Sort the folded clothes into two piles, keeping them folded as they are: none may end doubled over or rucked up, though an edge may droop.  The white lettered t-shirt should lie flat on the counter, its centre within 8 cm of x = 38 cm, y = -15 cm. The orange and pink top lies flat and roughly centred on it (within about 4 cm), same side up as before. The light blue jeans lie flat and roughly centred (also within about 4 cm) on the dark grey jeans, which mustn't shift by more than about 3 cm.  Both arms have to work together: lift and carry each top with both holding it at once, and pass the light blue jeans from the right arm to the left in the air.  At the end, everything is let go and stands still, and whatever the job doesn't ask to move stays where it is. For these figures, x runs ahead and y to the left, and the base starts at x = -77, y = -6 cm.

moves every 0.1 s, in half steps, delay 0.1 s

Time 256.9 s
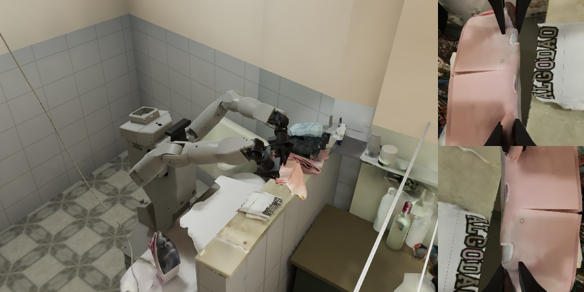C534 R566770577551583521584457467011e449768610 L575768598500560420417545534009e527762735 E500498

R482478452501512494490 L488494443498514497491
R484482458501510494490 L491504448501512497491
R486484461502512496490 L492498452499514498491
R486480459501512494490 L496488455498512497491
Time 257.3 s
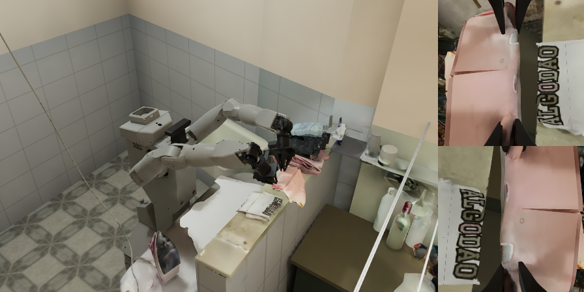C534 R562770567553583516581457460011e448769608 L573768587492560421420544542009e527768721 E500498

R485480464499510496490 L492492457498510497491
R485482471499508496490 L492496464498508497491
R490482478501506494490 L494496473498508497491
R494480485501504494490 L498494479498506497491
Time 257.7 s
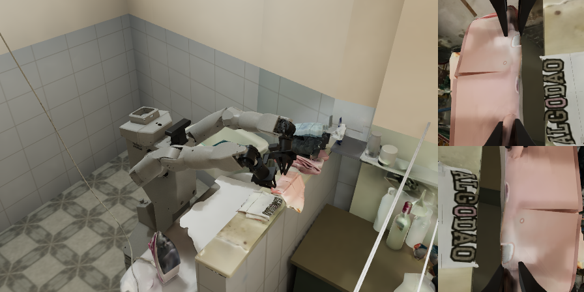C534 R560770560554583512578456455011e448770606 L572768580488560421423545546009e526775710 E500498

R495478486501504494490 L498490482498506497491
R494482487501504497490 L498490482498506497491
R494482487501504497490 L498492482
R495482486499504496490 L498494482499504498491
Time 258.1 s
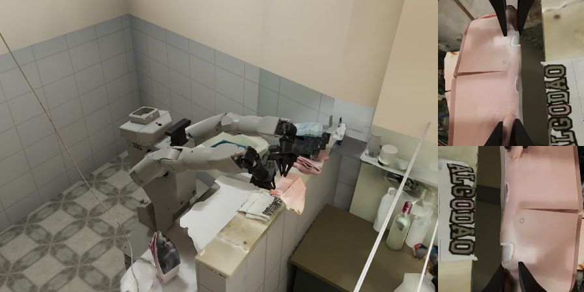C534 R559769558554583511577456453011e448771606 L571767577486560421425545548009e525780703 E500498

R496482491501504494490e494490502 L499496488
R498482497501502494490 L497500492
R501480502
R502476503498500494490 L503488505e497500495
